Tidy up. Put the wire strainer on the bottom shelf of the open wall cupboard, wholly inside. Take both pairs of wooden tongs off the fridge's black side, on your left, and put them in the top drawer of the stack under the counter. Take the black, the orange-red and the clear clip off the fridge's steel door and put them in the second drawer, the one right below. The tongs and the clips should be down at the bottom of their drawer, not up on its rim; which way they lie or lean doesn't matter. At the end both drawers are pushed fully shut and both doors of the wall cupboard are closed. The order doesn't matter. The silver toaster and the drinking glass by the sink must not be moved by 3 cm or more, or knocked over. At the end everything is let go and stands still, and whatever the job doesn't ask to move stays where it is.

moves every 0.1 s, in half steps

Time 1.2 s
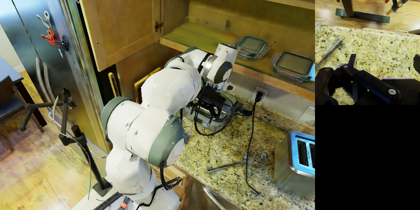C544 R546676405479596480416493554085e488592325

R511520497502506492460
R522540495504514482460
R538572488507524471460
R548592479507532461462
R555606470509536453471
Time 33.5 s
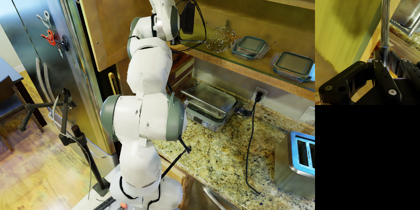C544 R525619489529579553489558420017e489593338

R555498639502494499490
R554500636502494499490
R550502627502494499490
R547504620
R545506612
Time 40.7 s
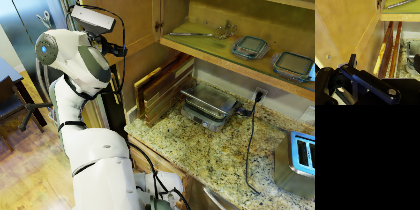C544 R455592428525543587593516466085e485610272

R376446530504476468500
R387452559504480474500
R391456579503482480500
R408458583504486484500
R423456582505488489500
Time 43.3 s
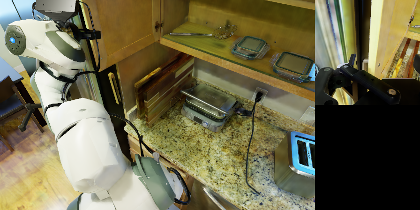C544 R431585440519538591598500479085e480600287

R502506499
R502504499
hold
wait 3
R505502512
R513504524
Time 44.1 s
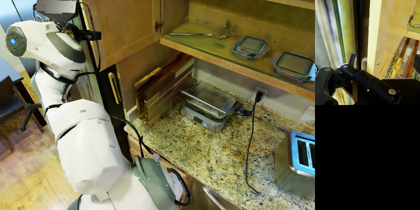C544 R432586440520538590598499479085e480601287

R518506535
R522508544
R521508550
R518510552
R518508545
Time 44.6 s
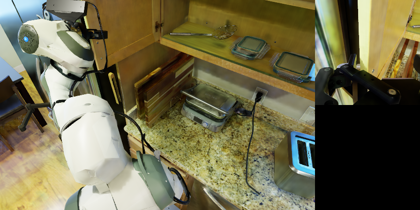C544 R437587446520538590598500478085e480600289

R518506537500500500500
R519502517
R528502505500504500500
R541502493500506500500
R554502482500510500500
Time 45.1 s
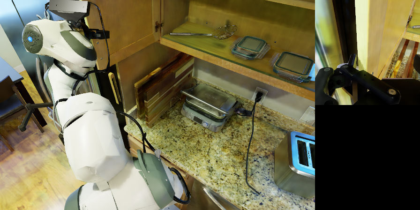C544 R438588447520538590598500478085e480600288

R572502466500514500500
R587502455498520500500
R609502440498530501500
R626502429498538501500
R641502427497542503500
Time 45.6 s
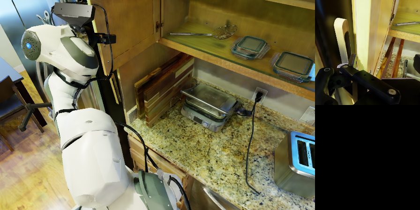C544 R449587437530537588595499468085e481604280

R653504428499544504500
R661504436499544504500
R666504443499544504500
R672504453501542504500
R676504462500540502500
